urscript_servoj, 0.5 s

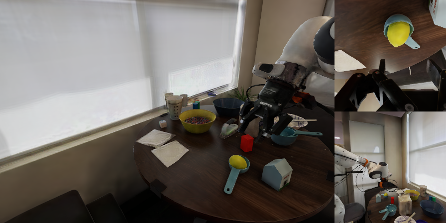R joints 21 -29 -10 -148 30 136 -70, 442 160 130, 23 48 -85, -90 44 0, 64. Camera 299 616 407, 68 -62 -39, -70 -71 -8
servoj([0.3684, -0.4999, -0.1752, -2.5775, 0.5201, 2.3753, -1.2259])
rq_move(69)

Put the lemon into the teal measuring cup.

servoj([0.3613, -0.4999, -0.1712, -2.5671, 0.5123, 2.3593, -1.2192])
rq_move(70)
